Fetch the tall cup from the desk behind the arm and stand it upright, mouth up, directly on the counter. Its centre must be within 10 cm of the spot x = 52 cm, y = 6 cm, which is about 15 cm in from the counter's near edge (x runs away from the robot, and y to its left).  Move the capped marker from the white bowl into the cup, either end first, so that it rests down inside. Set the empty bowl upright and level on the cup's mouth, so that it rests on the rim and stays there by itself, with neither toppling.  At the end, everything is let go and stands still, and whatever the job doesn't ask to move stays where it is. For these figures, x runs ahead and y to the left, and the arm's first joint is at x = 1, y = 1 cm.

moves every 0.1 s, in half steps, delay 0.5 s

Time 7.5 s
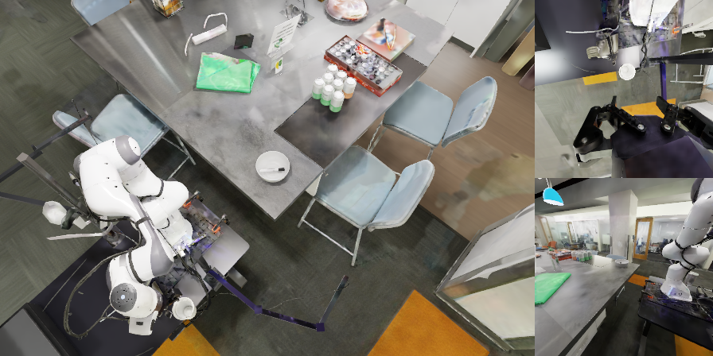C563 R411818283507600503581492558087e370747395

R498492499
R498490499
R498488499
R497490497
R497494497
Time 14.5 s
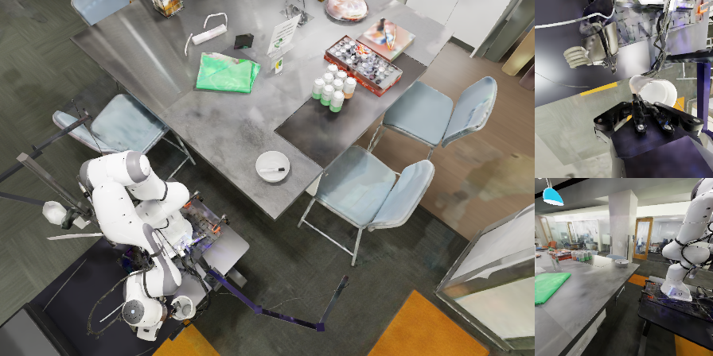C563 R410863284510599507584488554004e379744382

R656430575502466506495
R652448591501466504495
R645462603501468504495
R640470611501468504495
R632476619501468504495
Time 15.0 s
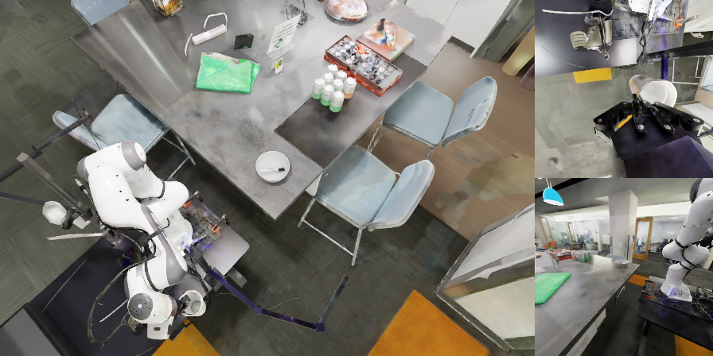C563 R432832285509599506571489570004e375745388

R628478627501468504495
R616482636501468504495
R608482643501468504495
R594482653499468504495
R583484658499468504495
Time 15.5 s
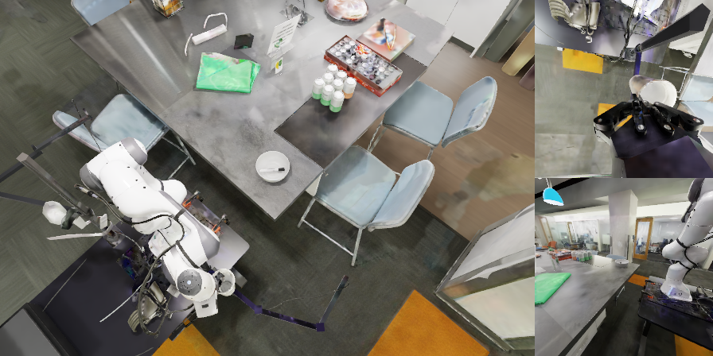C563 R460827302507599508552489585004e377744387

R566484666499468502495
R555486671499468502495
R538490676499468502495
R527492679499468502495
R511494682499470502495
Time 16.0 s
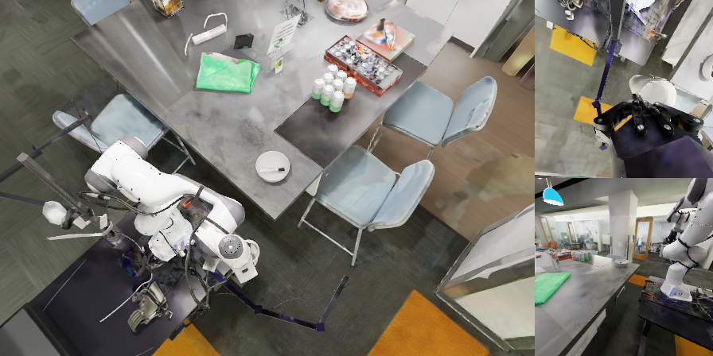C563 R486826333504599510526489596004e380744387

R500494682499470502495
R488494684496470501495
R481494681496470501495
R471496680496470499495
R464496678496470499495
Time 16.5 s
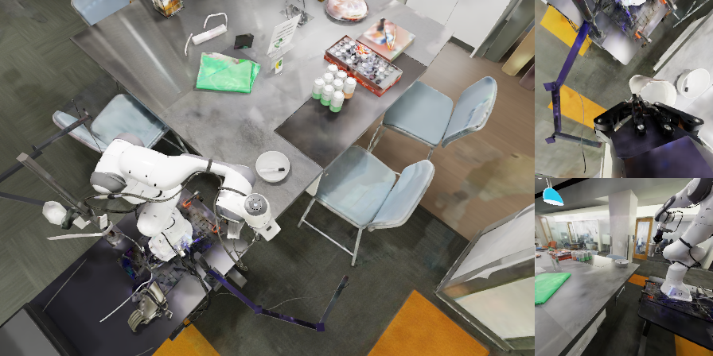C563 R497826368501599512501488599004e381744388

R457498674498472499495
R452498671498472499495
R442498665497472497495
R437498664496472495495
R431500662496472495495
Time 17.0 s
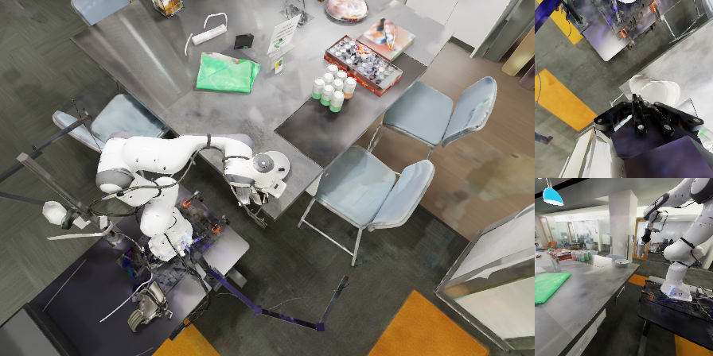C563 R496828405497599512476488596004e380744389

R424502660496474495495
R423508658497474497495
R426514659497476497495
R433532657499480498495
R442550657499484498495
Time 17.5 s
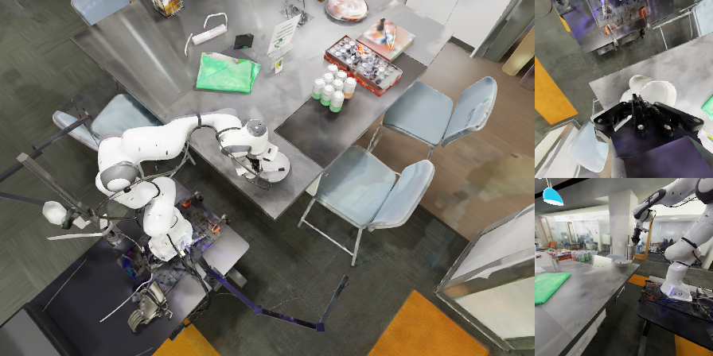C563 R485830439494599511454488588004e378744390

R457578636500490500495
R468600619
R488598578
R503590543
R512556515495504497495
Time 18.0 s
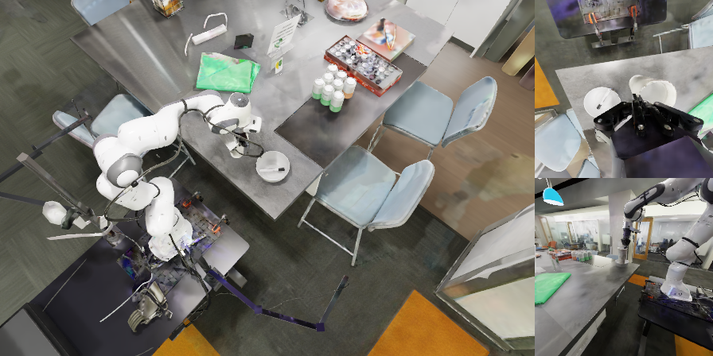C563 R468835470494599509437489577004e380744393

R515528500495506495495
R511506495496506493495
R511494495496506493495
R509490493496506493495
R508490492496506493495
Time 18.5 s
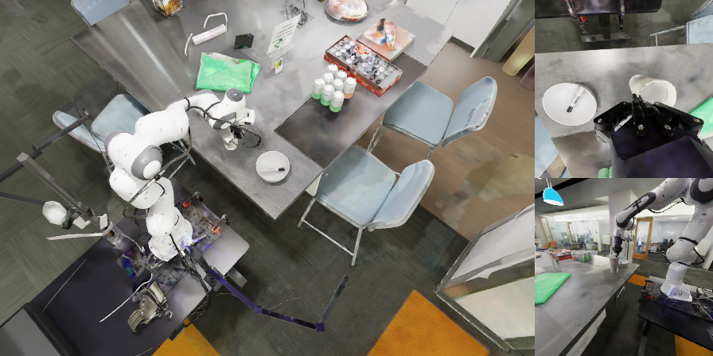C563 R463851486491599510434487574004e392744396

R508490492496504493495
R508490492496502495495
R506494492
R503498495
R501500496
